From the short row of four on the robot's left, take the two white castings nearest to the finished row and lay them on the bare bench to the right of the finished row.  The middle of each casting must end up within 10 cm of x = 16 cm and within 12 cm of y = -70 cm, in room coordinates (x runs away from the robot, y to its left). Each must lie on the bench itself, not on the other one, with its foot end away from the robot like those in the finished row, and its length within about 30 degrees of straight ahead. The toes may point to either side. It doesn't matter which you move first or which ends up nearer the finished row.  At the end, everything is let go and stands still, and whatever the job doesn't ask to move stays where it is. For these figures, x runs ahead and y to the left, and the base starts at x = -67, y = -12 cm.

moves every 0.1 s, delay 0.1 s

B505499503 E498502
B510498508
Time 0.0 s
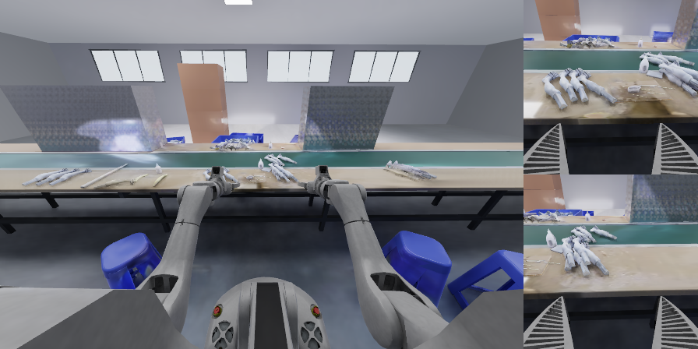C527 R563610444501544590600499499119e551588288 L451611442502545590600498499119e438589286 E500527

B515497512
B518496514
B520495515
B521494515
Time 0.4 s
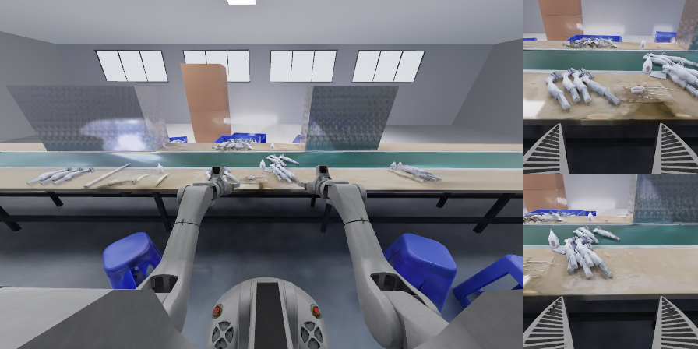C528 R563612447500544590600499501119e554589290 L451612443500545590600498501119e440590286 E500527

B521494515
B521493515
B521493516
B521493516
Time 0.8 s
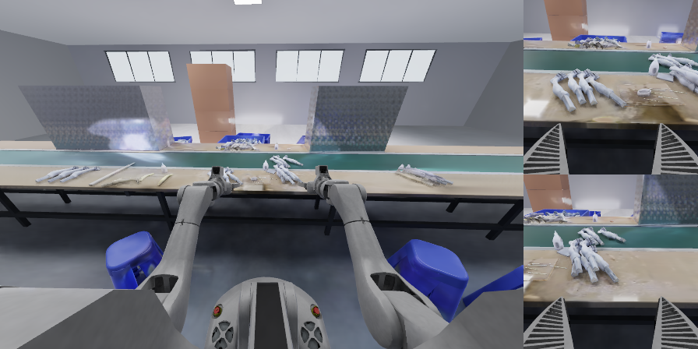C528 R568618446501544590600499499119e555596290 L455619444502545590600498499119e442596287 E500527

B521494516
B521494515
B521494515
B521494515
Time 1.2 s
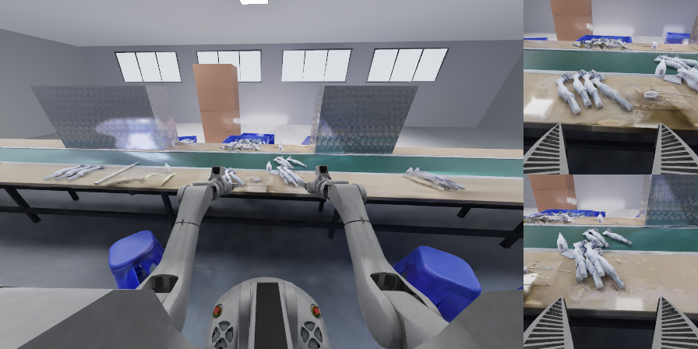C529 R567617439503544590600499498119e552594282 L454617438503545589600498498119e439595282 E500527

B521493515
B521493515
B521493515
B521494515
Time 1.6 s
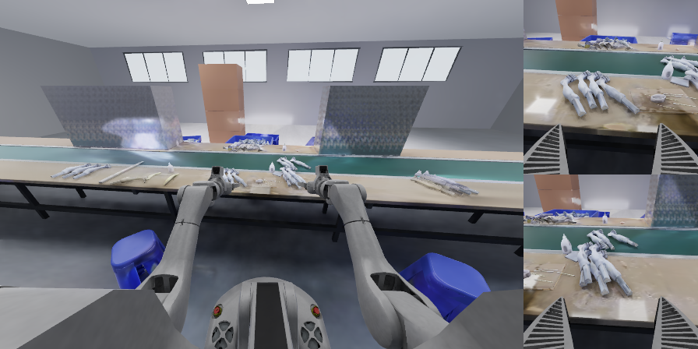C528 R566615442503544590600499497119e551593286 L453616442503545589600498498119e438594285 E500527

B521494515
B521494515
B521494515
B521493515
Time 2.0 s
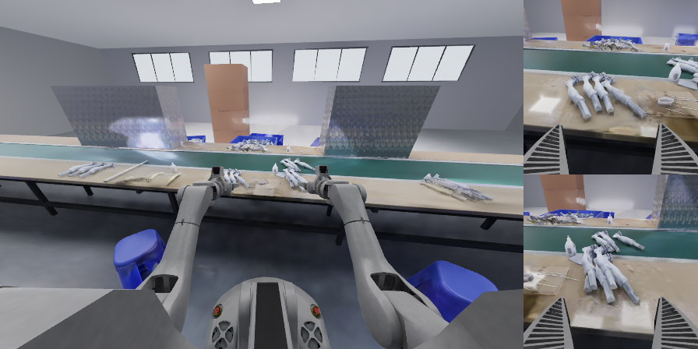C528 R570612442502544590600499498119e556589286 L458612441503545589600498498119e443590285 E500527

B521493515
B521493515
B521493515
B521494516
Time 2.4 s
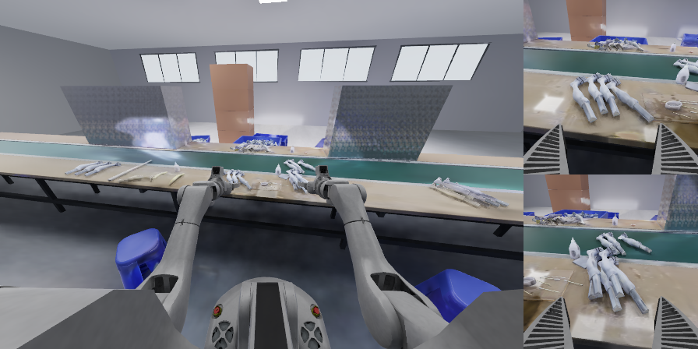C527 R569613443503544590600499498119e554591287 L456614443503545589600498498119e441592286 E500527

B521494515
B521494515
B521494515
B521493515
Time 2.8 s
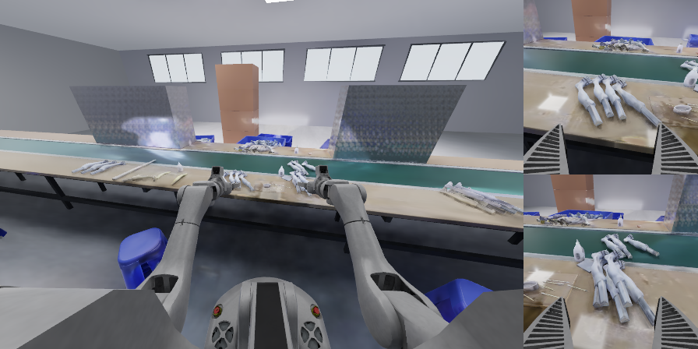C528 R562616438502544590600499498119e548594281 L449617437503545590600498498119e435594280 E500527

B520493516
B520493516
B520493516
B521494515
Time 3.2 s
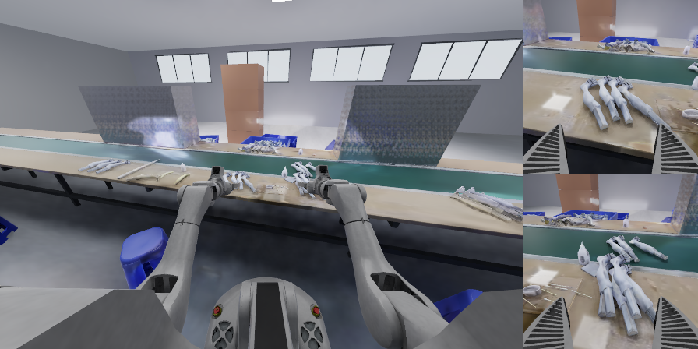C528 R565613443501544590600499499119e552591287 L452614441502545590600498499119e439591285 E500527

B521494515
B521494515
B521494515
B521494515
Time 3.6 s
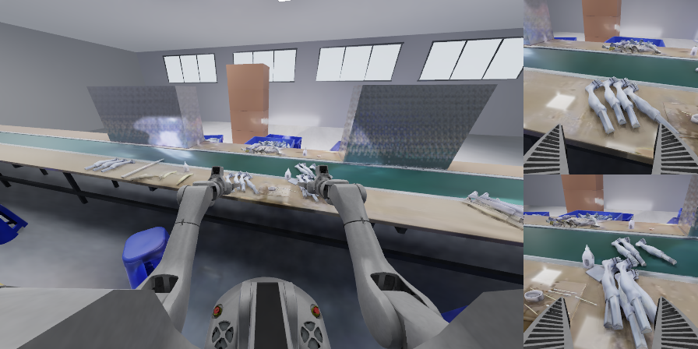C526 R566612443502544590600499498119e552589287 L453612442503545589600498498119e438590286 E500527

B521494515
B521494515
B521495515
B521495515
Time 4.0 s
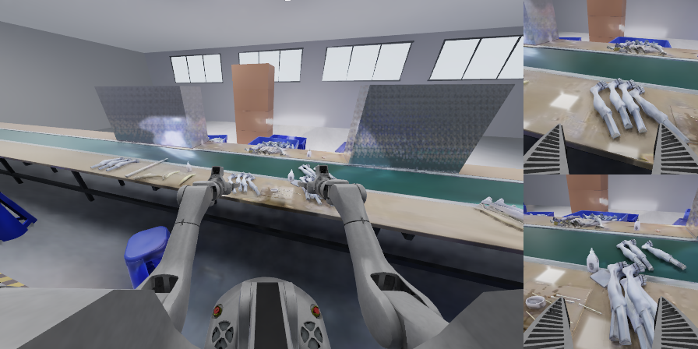C527 R568612441503544590600499497119e553589284 L456612441503545589600498497119e440590284 E500527

B521495515
B521495515
B521496515
B521496516
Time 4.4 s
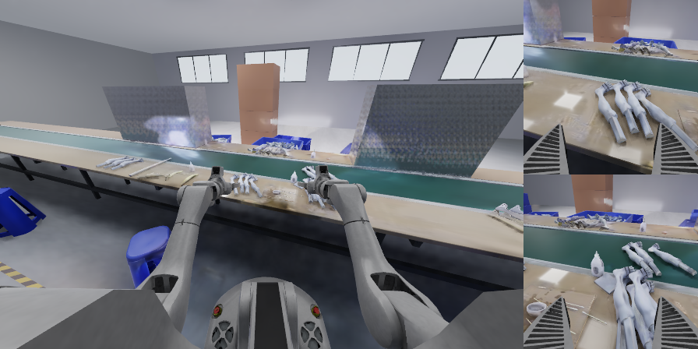C527 R569614442503544590600499497119e554592286 L456615442503545589600498497119e440593286 E500527

B521497515
B522497515
B522497515
B522497515
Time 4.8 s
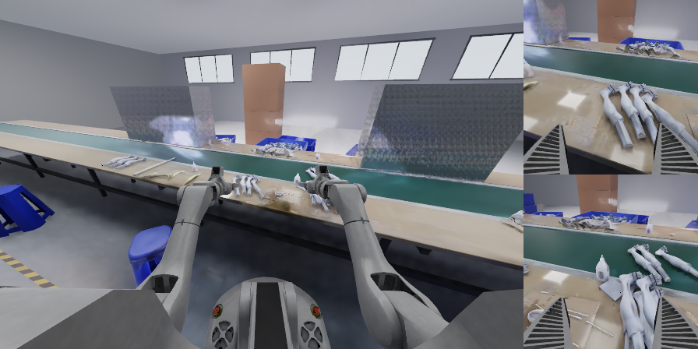C528 R563616444502544590600499499119e550593288 L450616443502545590600498499119e436594286 E500527

B522497516
B522497516
B522497515
B522497515
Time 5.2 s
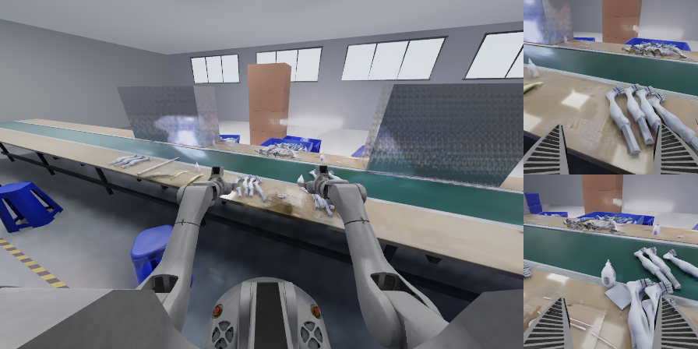C527 R565615444501544590600499499119e553592287 L453615441502545590600498499119e440593285 E500527

B522497515
B522497515
B522497515
B522497515
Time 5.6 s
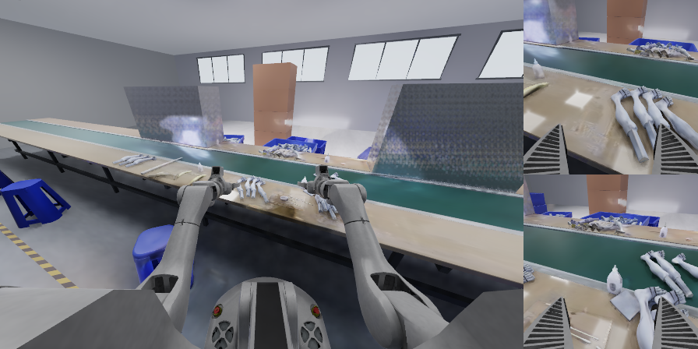C527 R569615443502544590600499498119e555593287 L457616442503545590600498498119e442594286 E500527

B522497515
B517498511
B512499507
B507500503
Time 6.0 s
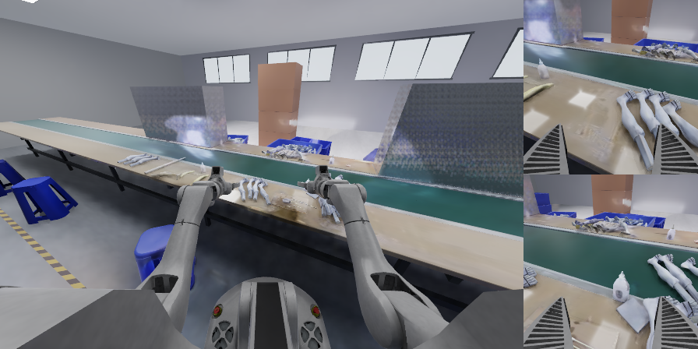C528 R564617442502544590600499499119e551594285 L451617440502545590600498499119e437595284 E500527

hold
hold
hold
hold
R485502498498498500460 L512504501496502501460
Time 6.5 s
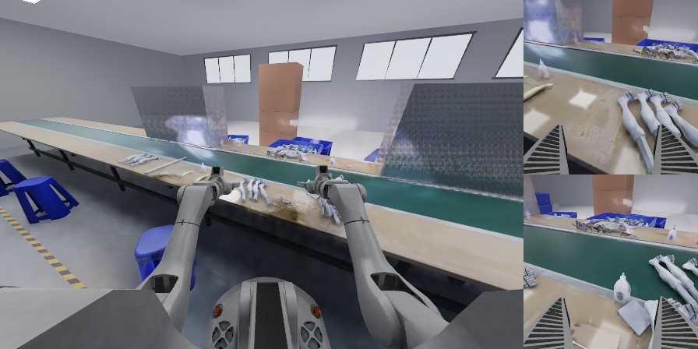C528 R564617441502544590600499498119e550594285 L451617440502545590600498499119e438594285 E500527

R470503496497497500460 L524508502493504501460
R464502495497497500460 L527508503492504501460
R467503495497497500469 L520507503494503501469
R468504495496497500479 L514507503496502501478
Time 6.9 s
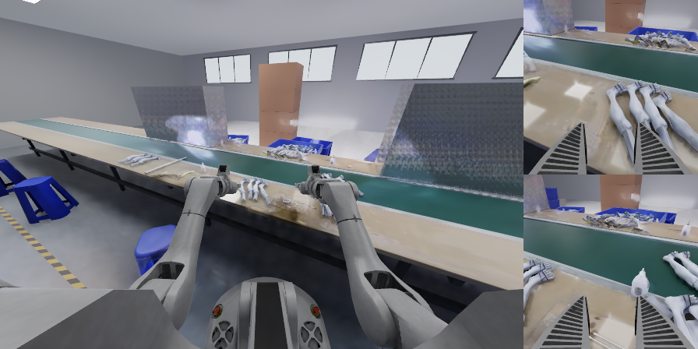C528 R552618440497548588600500503056e547594285 L460620441506552585600498494057e439592289 E500527

R469505495496498499500 L511508501496501502500
R468507495497498499500 L510509501496501502500
R467509495497497500500 L509509501497501501500
R469509495496497499500 L507509500497501501500
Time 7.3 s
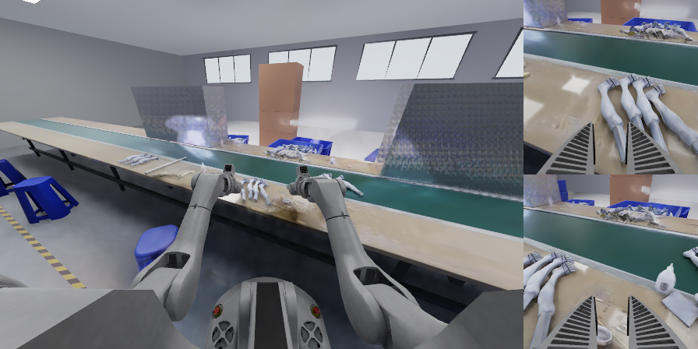C528 R536621437492552585600500509043e542592285 L465623442507556582600500492042e440589294 E500527

R470510495496498499500 L504506500
R469511495496498499500 L501502500
R469512495496497499500e494496503
R470513496497497499500e497497503
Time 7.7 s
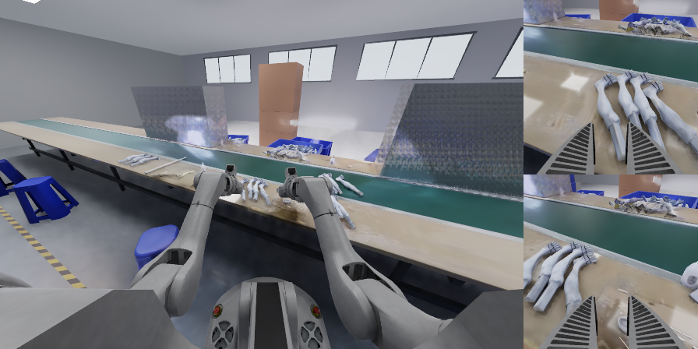C528 R522625435488557582599501514043e538590286 L466624442507558581600500491042e441588295 E500527

R476514497497498499500
R486508498
R487505499499499500500
R486507499
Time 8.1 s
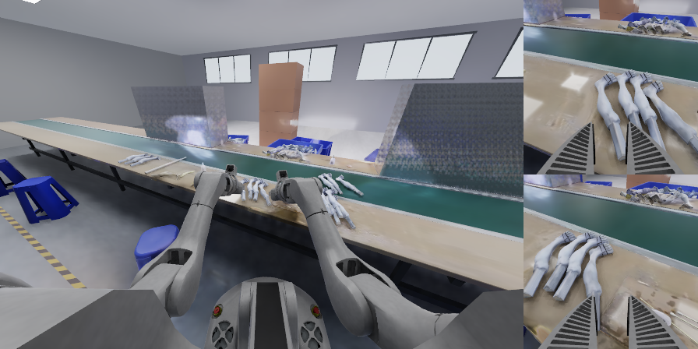C528 R515629434487559579599501516043e536589287 L466625442507558581600500491042e441588295 E500527

R486506499499499499500
R489505499e504500503
R493504500e506501503
R500504502
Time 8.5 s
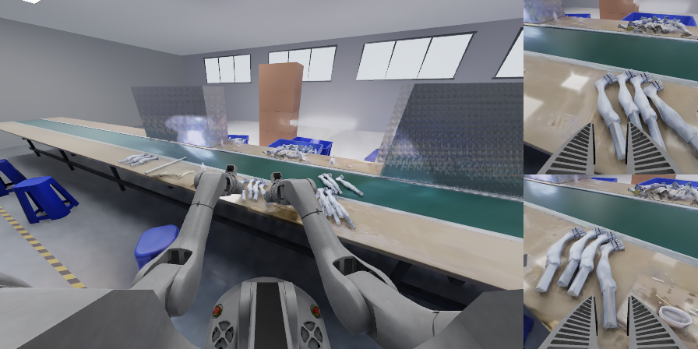C528 R509632432485561578598501518043e536588287 L466625442507558581600500491042e441588295 E500527

R498502501500500499500
R496502500
R495502500
R495503500499500500500
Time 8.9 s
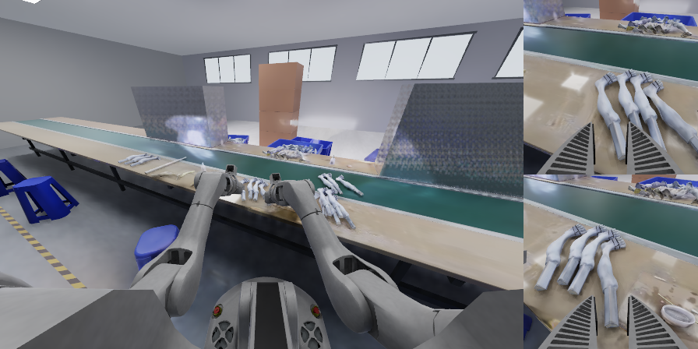C528 R507634432485561578598500519043e536588288 L466625442507558581600500491042e441588295 E500527

R497502501e506500504
Re507501503
R506499502
R504499501
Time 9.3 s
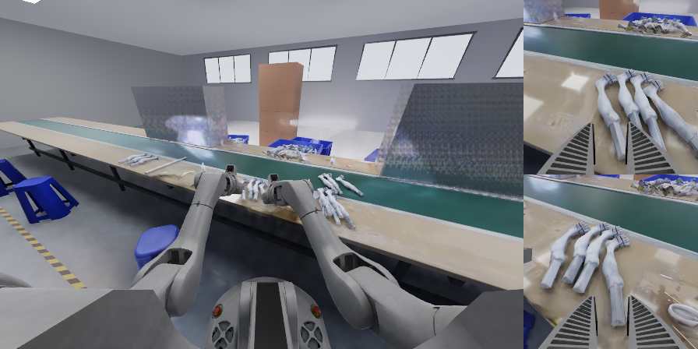C528 R505634432484562577598501519043e537588288 L466625442507558581600500491042e441588295 E500527

R502499501
R502499501
hold
hold
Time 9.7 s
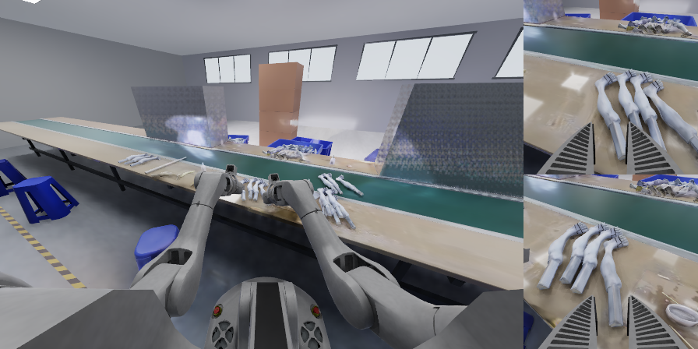C528 R506634433485562577598500519043e538588289 L466625442507558581600500491042e441588295 E500527

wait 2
R501510509500498500500
R502520517500496500500
R498521517500496501500
R495516514
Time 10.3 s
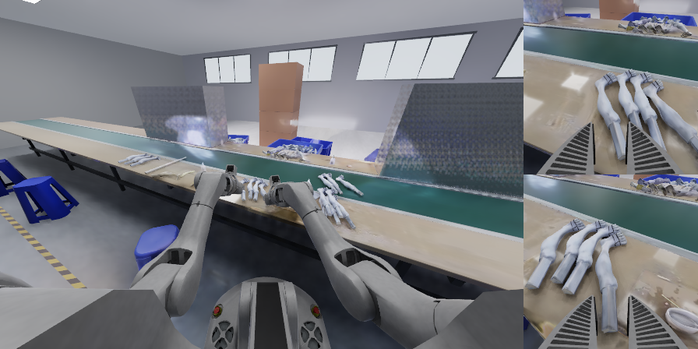C528 R508640438485561577598499520043e539587292 L466625442507558581600500491042e441588295 E500527

R492512510
R491509508
R491506506
R492504504
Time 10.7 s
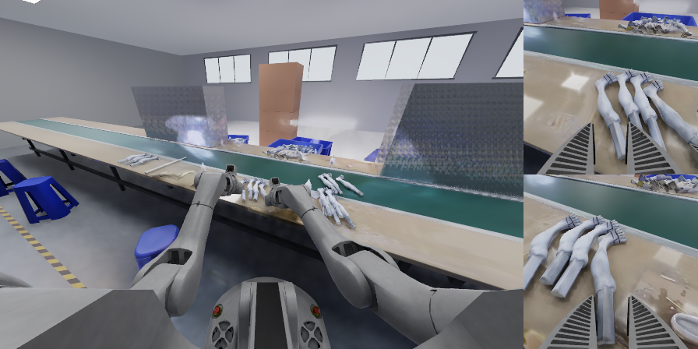C528 R508644441484561577598499520043e539585295 L466625442507558581600500491042e441588295 E500527

R492502501500498501460
R492500499499498501460
R493500499499498501478
R494501499499498501480e504500502
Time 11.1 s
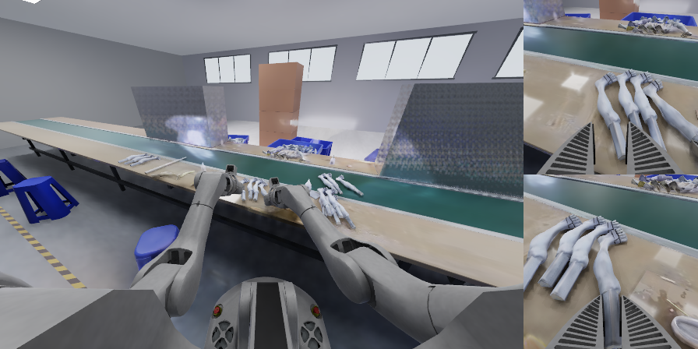C528 R507644443484561578598499520021e539584296 L466625442507558581600500491042e441588295 E500527

R494502498499498501480
R500501500500499500480
R499492498
R500483498
